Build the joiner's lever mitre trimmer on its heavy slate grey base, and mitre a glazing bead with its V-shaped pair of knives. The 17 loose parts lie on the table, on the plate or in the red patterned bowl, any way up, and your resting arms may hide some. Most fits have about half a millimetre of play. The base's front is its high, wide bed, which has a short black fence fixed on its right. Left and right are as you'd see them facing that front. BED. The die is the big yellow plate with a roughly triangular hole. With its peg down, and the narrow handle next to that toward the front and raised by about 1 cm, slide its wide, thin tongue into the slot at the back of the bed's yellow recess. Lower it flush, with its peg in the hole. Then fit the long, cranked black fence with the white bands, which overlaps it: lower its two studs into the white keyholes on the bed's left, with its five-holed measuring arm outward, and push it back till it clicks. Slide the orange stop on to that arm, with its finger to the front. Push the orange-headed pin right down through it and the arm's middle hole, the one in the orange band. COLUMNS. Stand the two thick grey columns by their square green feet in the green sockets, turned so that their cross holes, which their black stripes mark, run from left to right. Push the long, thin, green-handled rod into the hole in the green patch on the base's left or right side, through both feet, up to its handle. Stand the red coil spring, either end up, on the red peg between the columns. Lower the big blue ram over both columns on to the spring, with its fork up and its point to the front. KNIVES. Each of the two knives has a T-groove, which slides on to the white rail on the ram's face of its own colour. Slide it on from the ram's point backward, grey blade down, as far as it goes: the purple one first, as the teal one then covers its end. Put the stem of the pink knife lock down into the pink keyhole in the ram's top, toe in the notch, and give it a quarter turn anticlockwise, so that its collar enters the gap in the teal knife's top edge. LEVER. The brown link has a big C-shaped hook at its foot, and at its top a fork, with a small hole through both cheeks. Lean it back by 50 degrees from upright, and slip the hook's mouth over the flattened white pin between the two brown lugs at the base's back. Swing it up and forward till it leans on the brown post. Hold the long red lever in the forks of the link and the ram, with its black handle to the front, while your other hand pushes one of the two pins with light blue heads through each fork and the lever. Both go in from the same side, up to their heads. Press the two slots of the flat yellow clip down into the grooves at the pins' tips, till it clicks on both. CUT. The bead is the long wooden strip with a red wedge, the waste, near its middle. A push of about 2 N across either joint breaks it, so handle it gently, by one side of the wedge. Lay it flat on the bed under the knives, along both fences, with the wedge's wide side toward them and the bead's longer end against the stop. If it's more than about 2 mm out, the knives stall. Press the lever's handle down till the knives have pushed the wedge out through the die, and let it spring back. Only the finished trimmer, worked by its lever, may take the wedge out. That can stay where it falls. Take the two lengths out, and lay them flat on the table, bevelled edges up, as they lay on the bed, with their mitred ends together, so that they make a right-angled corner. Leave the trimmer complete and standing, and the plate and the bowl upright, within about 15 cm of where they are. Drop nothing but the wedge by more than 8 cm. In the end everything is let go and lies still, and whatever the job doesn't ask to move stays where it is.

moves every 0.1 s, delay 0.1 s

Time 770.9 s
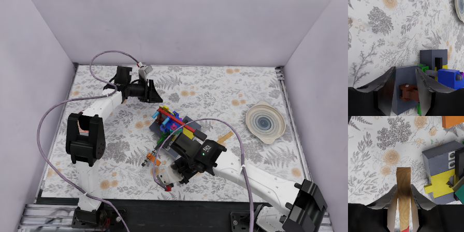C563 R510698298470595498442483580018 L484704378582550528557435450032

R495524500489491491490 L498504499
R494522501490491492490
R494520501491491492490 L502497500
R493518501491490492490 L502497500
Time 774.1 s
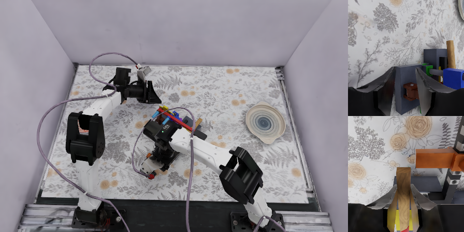C563 R493713309485597481422500562018 L483706378582551528558434451032

R499498501
R499498501
R499498501
R499498501
R499498501
R499498501
R499498501
R499498501
R499498500
R499498500
R499498501
R500499503
R500500505500502501490
R500501504
R499502504
R499503504
R499503505
R499505505
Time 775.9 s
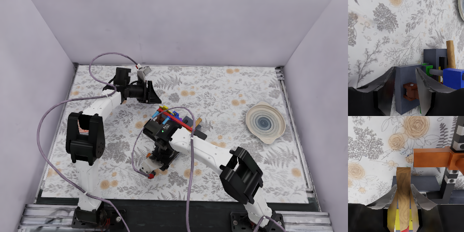C563 R493713310484597481422499562018 L483706378582551528557434451032

R499506505
R499507505
R499508504
R499509505
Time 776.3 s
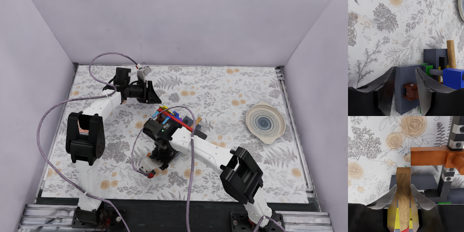C563 R492712310483597482422498562018 L483706378582551528557434451032

R498510505498501499490
R499511504
R500512504
R501512502
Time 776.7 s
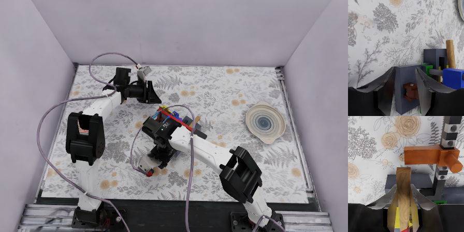C563 R491712312481597482422497563018 L483706378582551528557434451032

R501512502
R502512502
R502511502
R502511502
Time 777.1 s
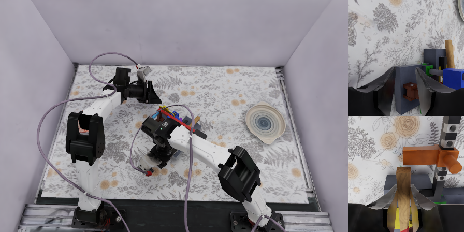C563 R491712312482597481422497563018 L483706378582551528557434451032

R502510502
R502511502
R502510501
R501507501
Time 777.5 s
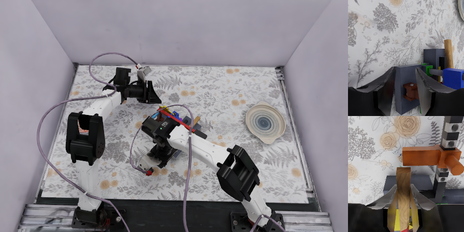C563 R491713312483597481422499563018 L483706378582551528557434451032

R500502500
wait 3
R499500501
R498500501
R496500500500499501490
R494500499
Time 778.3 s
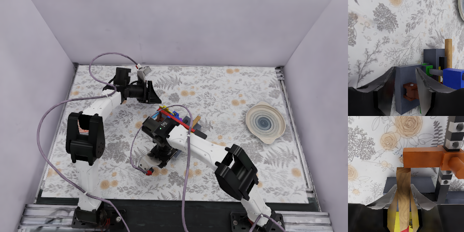C563 R491715312483597480423500563018 L483706378582551528557434451032

R494501499
R494501499500498500490
R495501498
R495501498
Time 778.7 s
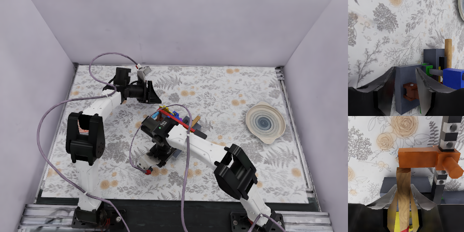C563 R490715313483597480422499563018 L483706378582551528557434451032

R497501498
R497501498
R498501497
R498501497
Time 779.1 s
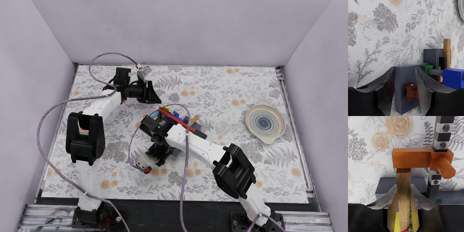C563 R488715314482596481422498563018 L483706378582551528557434451032

R498501497
R498501497
R499501496
R500501496
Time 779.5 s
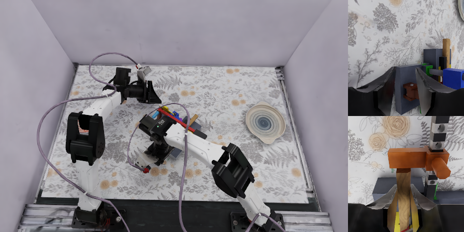C563 R488715315482596481422498563018 L483706378582551528557434451032

R500501496
R500501496
R500501496
R500501496
R500501496
R500500496
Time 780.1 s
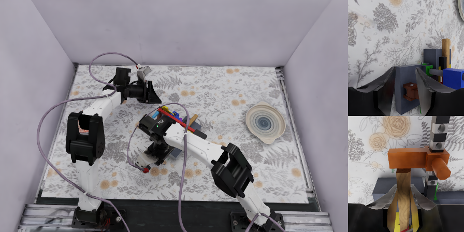C563 R488715315483597480422499563018 L483706378582551528557434451032

R500500497
R500500498
hold
hold
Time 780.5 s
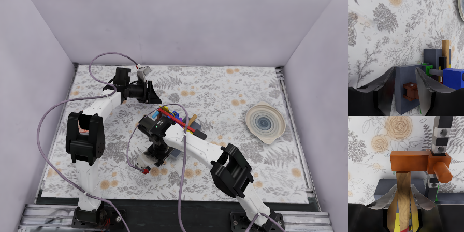C563 R488715314483597480422499562018 L483706378582551528557434451032

hold
hold
R499500500
hold
R498500500499500499490
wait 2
R499501499
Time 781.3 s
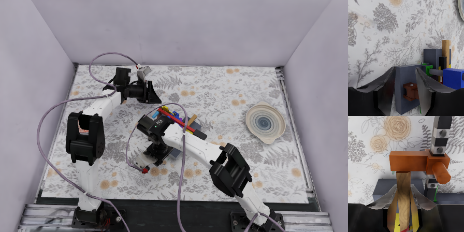C563 R487715314484597479422500562018 L483706378582551528557434451032

hold
hold
hold
hold
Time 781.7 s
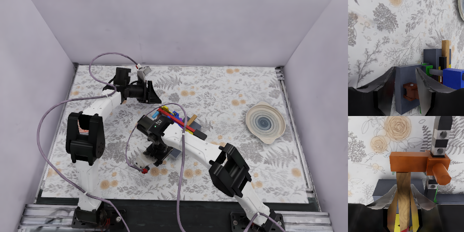C563 R487715314484597479422501562018 L483706378582551528557434451032

hold
hold
R499500499
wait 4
R499500500500500500517
R499500500500501500517
R499500500500501500516
hold
hold
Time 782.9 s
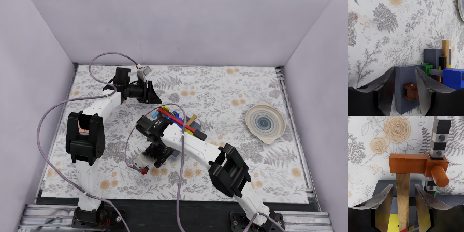C563 R486715314484597479421500562034 L483706378582551528557434451032

hold
hold
hold
hold
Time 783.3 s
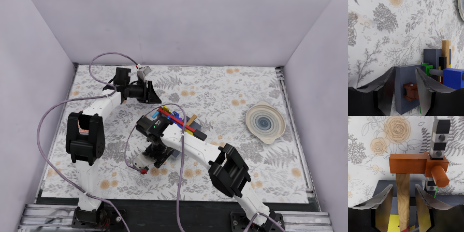C563 R486715313484597479422501562034 L483706378582551528557434451032

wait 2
R502499502500500500505
R503497504500500500505
R503495503
R503493502
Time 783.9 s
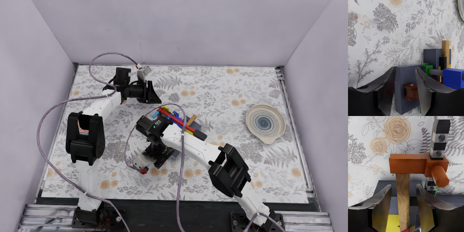C563 R486715313484597479422501562038 L483706378582551528557434451032

R503492501
R504490501
R505488502
R505486502
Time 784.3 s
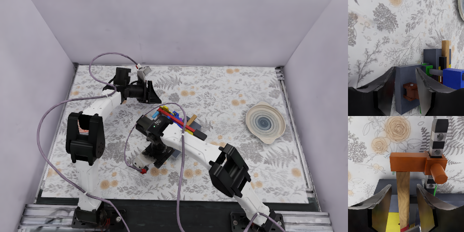C563 R486714313484597479422501562038 L483706378582551528557434451032

R506484503
R507481504
R506478504500501501500
R506476504
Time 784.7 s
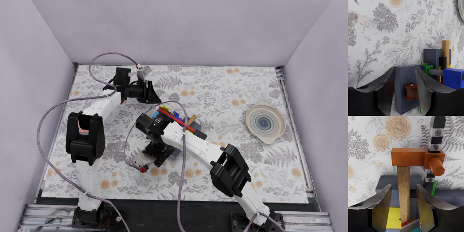C563 R487711314484597479422501563038 L483706378582551528557434451032

R503474503499503502500
R500472502499505503500
R497470502498509504500
R497471501497512504500
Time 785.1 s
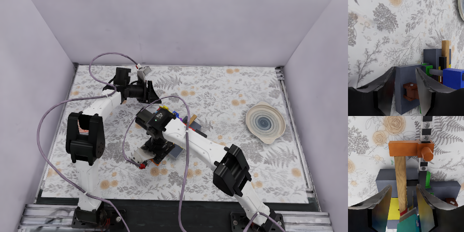C563 R486704315481596480424498565038 L483706378582551528557434451032

R498471502496516504500
R500472502496519503500
R504473504496522502500
R506473506496525501500
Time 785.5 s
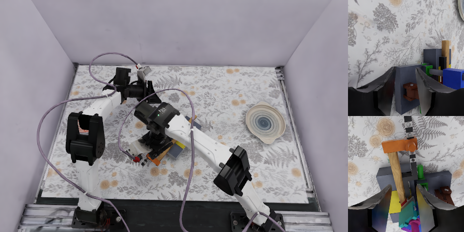C563 R483694317473595482433495574038 L483706378582551528557434451032

R508474507496526501500
R510475508497526501500
R512478508497526501500
R514478509498526501500
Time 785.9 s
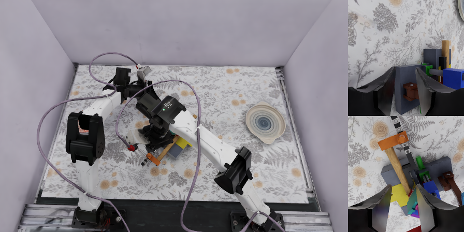C563 R485687319468594487452496588038 L483706378582551528557434451032

R515474511500527502500
R516468513502528503500
R518463514504528503500
R519459515505528504500
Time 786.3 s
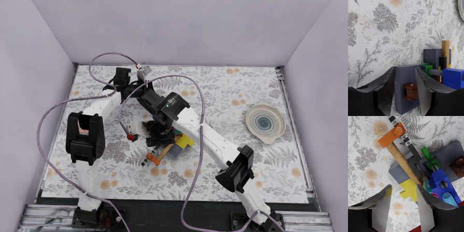C563 R488686320468594489475503597038 L483706378582551528557434451032

R521459516506529504500
R523460515506529504500
R526463515506530504500
R527466515505530504500
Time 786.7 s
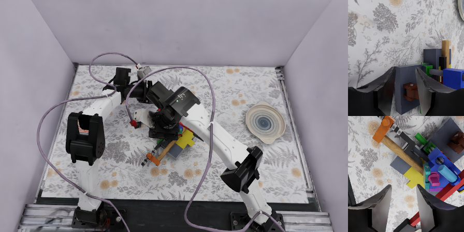C563 R493680323466594498500502600038 L483706378582551528557434451032

R530471514505530503500
R530475515505530503500
R532480514505529503500
R532481513506528503500
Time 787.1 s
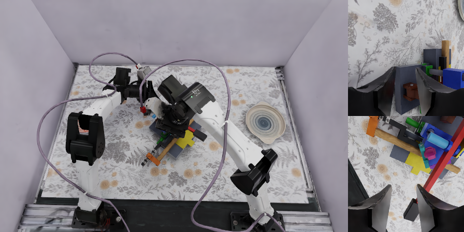C563 R502675325467594506527503596038 L483706378582551528557434451032

R533483512507526503500
R532485510507523503500
R530489508507519502500
R527491507507516502500
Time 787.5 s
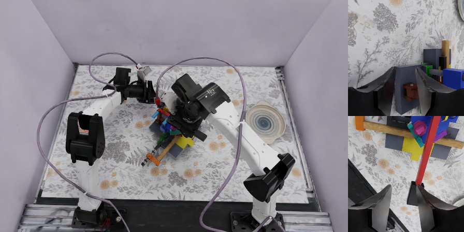C563 R511673325470595512549504587038 L483706378582551528557434451032

R521492507507512501500
R517493507508509501500
R514493507508507501500
R514494506507506501500
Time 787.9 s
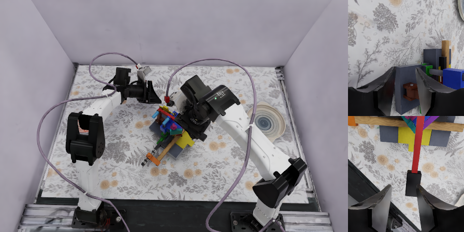C563 R517674324472595514557504582038 L483706378582551528557434451032

R513492506507505502500
R512492507508505502500
R512493506508504501500
R512493505507504501500
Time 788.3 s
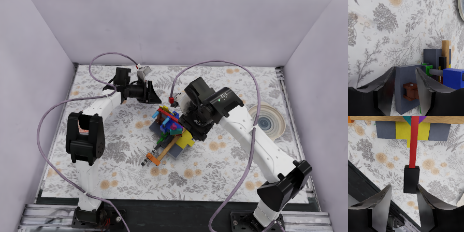C563 R520675323473595515560505580038 L483706378582551528557434451032

R509492506507503501500
R508492507507503501500
R506491508508502501500
R505491507508502501500
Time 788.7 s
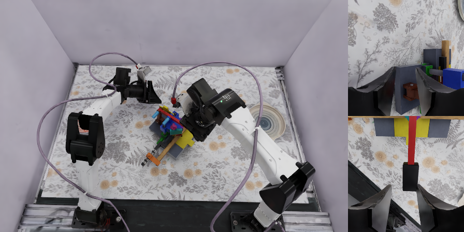C563 R521676323473595515561505579038 L483706378582551528557434451032

R505491507508502501500
R505491507507502501500
R504491507507502501500
R502494506505501501500
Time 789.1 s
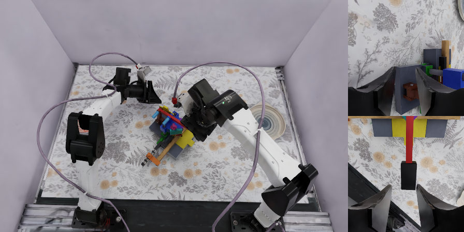C563 R522675323473595519562502578038 L483706378582551528557434451032

R501499504
R500502502
R500503501
R500502500
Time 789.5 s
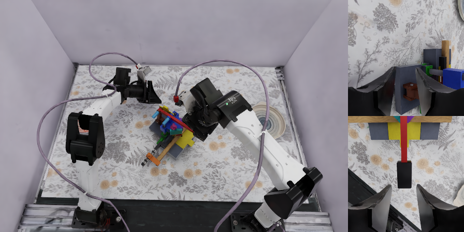C563 R523673324473593523563499578038 L483706378582551528557434451032

R500502500
R500502499
R499502499
R500502499
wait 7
R498506501499500500511
R497511502500500501511
R496517504500500501509
